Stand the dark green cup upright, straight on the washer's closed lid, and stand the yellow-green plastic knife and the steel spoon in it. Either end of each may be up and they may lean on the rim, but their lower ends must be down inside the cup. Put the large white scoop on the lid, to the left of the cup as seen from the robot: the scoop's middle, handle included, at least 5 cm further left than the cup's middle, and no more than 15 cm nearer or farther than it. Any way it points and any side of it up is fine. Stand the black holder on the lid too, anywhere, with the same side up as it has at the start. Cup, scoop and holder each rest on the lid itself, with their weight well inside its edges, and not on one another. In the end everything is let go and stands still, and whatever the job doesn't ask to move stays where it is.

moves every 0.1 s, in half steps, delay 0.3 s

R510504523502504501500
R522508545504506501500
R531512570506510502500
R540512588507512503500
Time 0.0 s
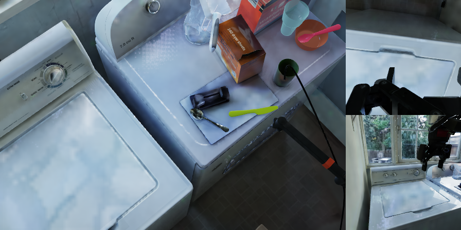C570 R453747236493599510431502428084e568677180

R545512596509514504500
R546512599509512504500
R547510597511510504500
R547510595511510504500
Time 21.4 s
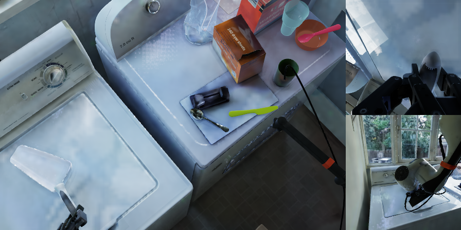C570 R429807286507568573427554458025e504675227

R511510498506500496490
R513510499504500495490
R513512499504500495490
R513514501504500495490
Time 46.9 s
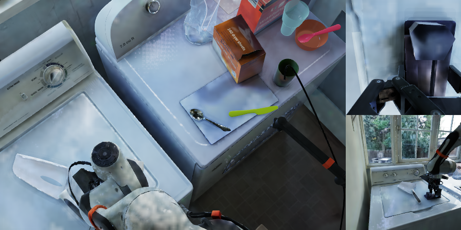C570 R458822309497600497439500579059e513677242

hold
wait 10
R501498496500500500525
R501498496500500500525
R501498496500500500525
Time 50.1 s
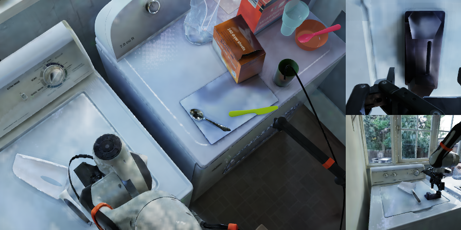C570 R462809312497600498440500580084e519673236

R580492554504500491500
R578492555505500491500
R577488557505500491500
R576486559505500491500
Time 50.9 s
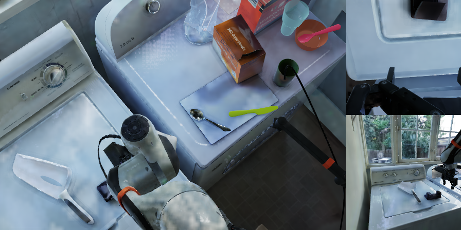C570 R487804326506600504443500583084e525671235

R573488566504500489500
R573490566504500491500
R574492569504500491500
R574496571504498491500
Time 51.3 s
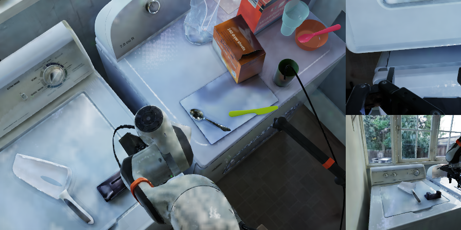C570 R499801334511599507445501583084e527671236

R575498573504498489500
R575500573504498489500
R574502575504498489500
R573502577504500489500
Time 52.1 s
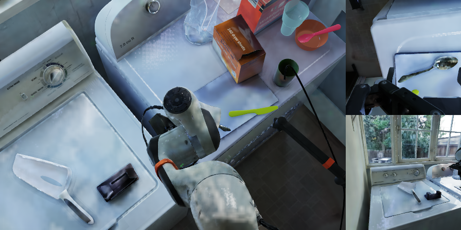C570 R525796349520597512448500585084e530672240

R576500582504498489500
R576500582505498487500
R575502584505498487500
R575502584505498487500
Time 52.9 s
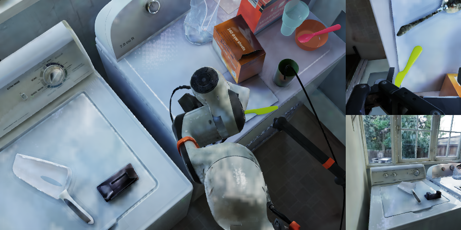C570 R549792365530594515451501587084e532676249

R578502587507496488500
R577502589507496488500
R577502591507496488500
R577502591507496488500
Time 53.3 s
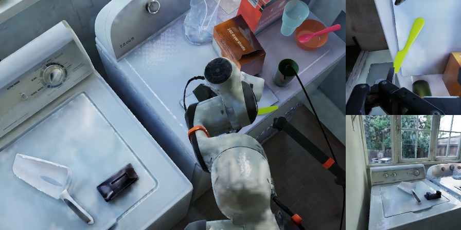C570 R562790372534592517453501588084e533679254

R577504591507496488500
R577504591507496488500
R574504592507496488500
R552508577506494489500
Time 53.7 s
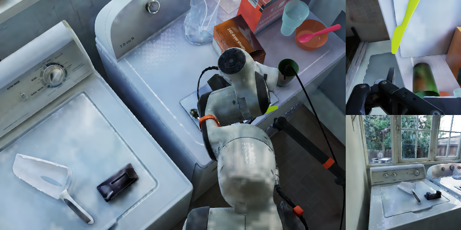C570 R572788379538591519454501589084e534682258

R544508575505494491500
R536510569505494491500
R535508567505494493500
R529510560505494493500
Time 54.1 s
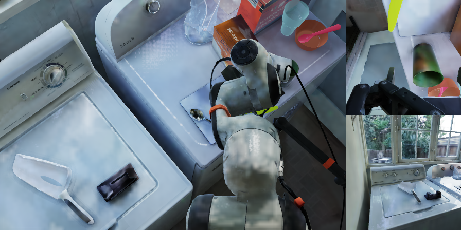C570 R584787386542588520455501589084e536686264

R526510557504494495500
R519512552504494495500
R515512551503494497500
R512512547503494497500
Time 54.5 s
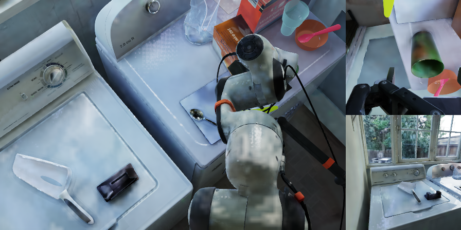C570 R589786391545587521456501590084e537689267

R510512547503494497500
R509512544501494496500
R509512544501494496500
R504514540501494496500
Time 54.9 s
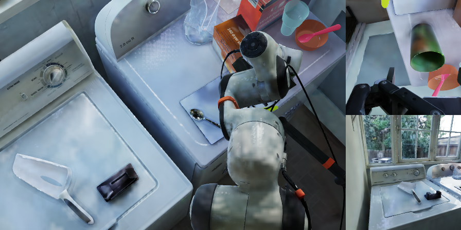C570 R593785393546586522456500590084e538691269

R499516536501494498500
R494516532501494498500
R492516531501494498500
R493514529500494500500
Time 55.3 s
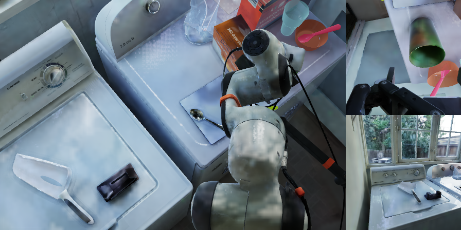C570 R595785395547585523456500590084e538693270

R493514529500494500500
R495514526
R497510520
R498506512
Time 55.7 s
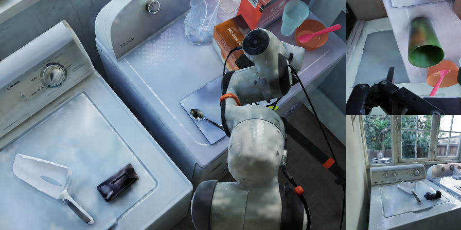C570 R595785396547585523456500590084e538694271

R500500506
R500496500
R499494497
R498496495
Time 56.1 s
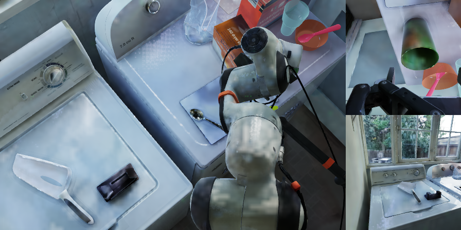C570 R595787399547585523454501589084e538696273

R496498494
R496498494
R496498494
R498498493
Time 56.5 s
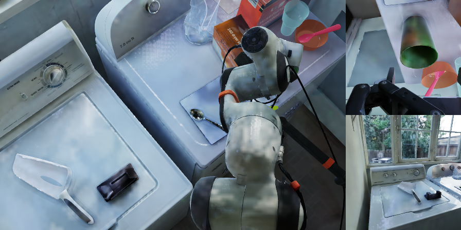C570 R595787400547585524454500589084e538696273

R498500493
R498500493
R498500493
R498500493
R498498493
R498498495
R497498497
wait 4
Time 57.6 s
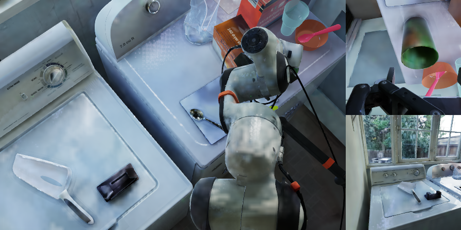C570 R595787399547585524454500589084e538696273

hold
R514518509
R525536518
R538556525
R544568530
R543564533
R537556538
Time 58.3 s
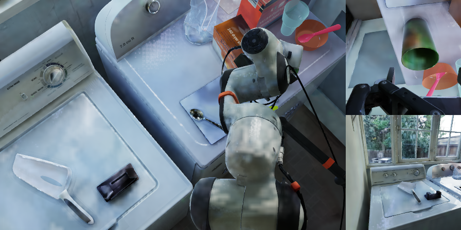C570 R595788398546585524454500589084e538696273

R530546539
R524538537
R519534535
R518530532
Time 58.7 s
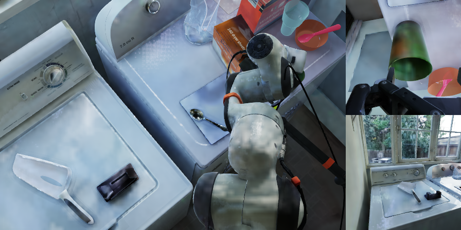C570 R600796399547585523455500589084e540701277

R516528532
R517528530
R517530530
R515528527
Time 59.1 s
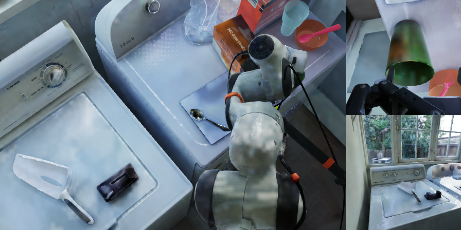C570 R602800401547585523455501589084e541704279

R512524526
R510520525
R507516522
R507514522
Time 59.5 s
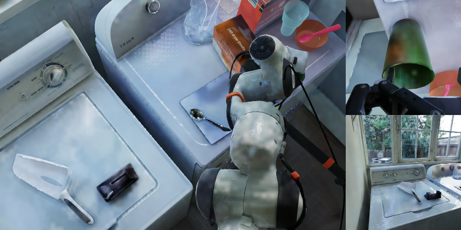C570 R604802402547585523455501589084e541706280

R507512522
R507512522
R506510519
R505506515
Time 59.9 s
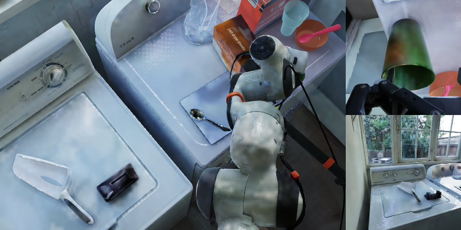C570 R604802402547585523455501589084e542707280

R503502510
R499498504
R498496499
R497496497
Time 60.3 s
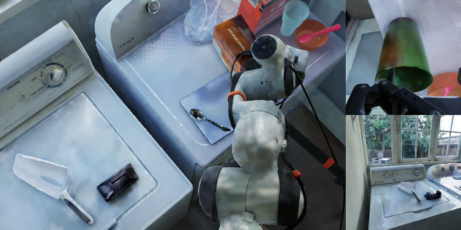C570 R605804404546585524454500589084e543709282

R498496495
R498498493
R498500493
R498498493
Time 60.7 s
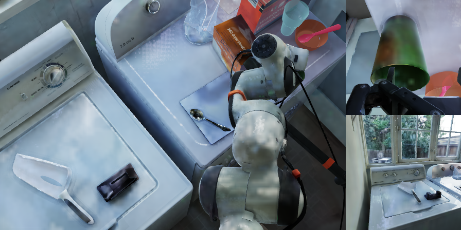C570 R605804406547585525454500589084e543710282

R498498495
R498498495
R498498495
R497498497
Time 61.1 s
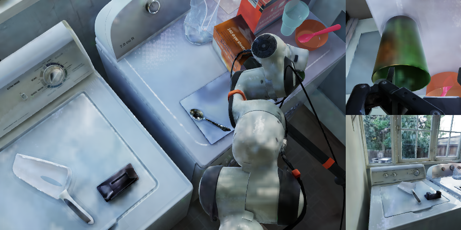C570 R605804405547585524454500589084e543710282

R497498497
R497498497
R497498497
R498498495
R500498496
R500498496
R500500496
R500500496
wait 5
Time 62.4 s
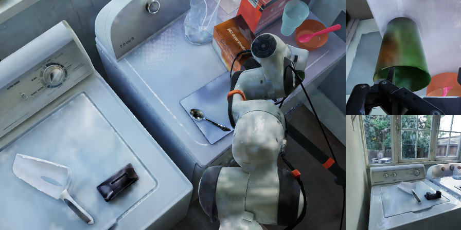C570 R604804405546585524454500589084e543709282

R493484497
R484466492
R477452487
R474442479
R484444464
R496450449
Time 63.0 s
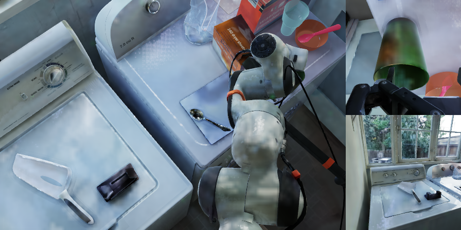C570 R603802404546585524454500589084e542708281

R505466448
R511476455
R511484466
R509488476
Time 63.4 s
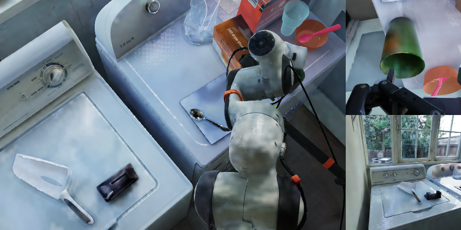C570 R600794401546586524454499589084e540701277

R509490482
R508488486502498494500
R507490492504496495500
R507490498504498495500
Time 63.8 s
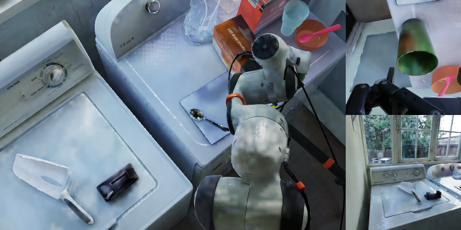C570 R601792395545586522455500589084e540697273

R506492502504498495500
R507494505504498495500
R506494507504498495500
R508494507504498495500
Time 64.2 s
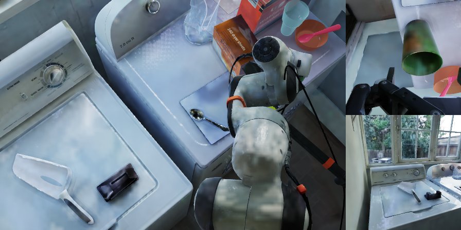C570 R601791393545586522455501589084e540695272

R506496507
R504496506
R501498503
hold
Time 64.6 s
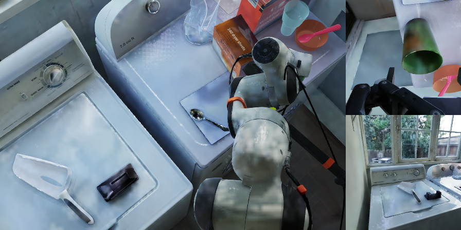C570 R601791393546586523453501589084e540694272

hold
hold
hold
hold
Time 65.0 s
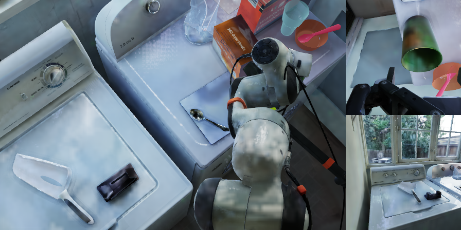C570 R602790394547585524454500589084e540694272

R514522509
R522538515
R523542517
R528550523
R528548528
R527544531
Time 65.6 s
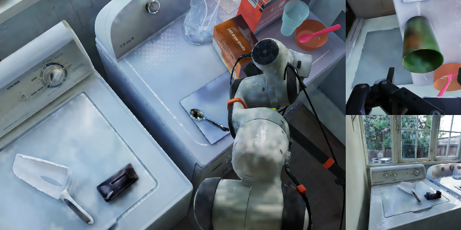C570 R602792393547585524454500589084e540695272

R524538533
R520534533
R516530532
R514528531
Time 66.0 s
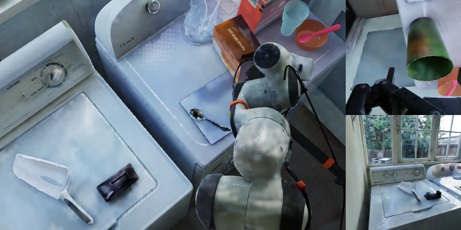C570 R606797394548585524454501589084e541698275

R512528530
R513530528
R511526528
R507522526
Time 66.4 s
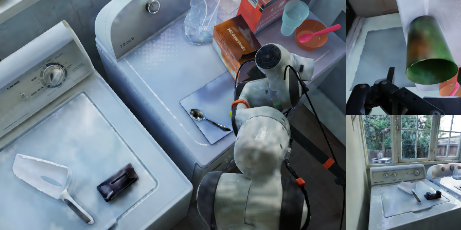C570 R608800395548584523454501589084e541701276

R505518526
R502516522
R502514522
R504512519
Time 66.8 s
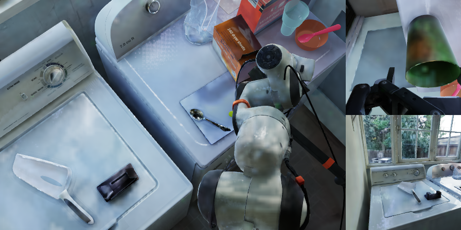C570 R609802396549584523455501589084e542702278

R503508514
R503504508
hold
hold
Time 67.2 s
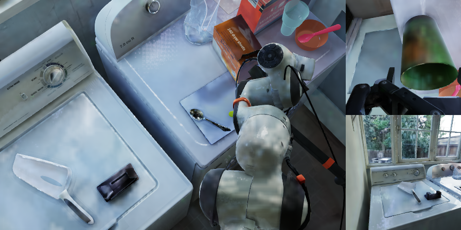C570 R609803398547585524455500589084e543704279

R497496497
R498498495
R498498495
R498498495
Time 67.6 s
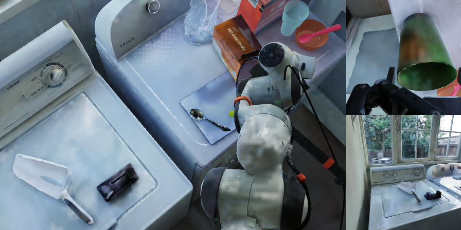C570 R609804399547585525454500589084e544705279

R498498495
R498498495
R498498495
R498498495
R498498495
R497498497
R497498497
R497498497
R497496497
R500496496
R500498496
R500498496
R500500496
R500502496
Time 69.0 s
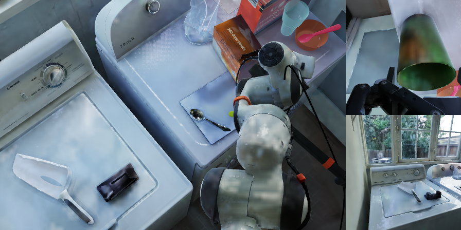C570 R609804399547585524454500589084e544705279

hold
hold
hold
hold
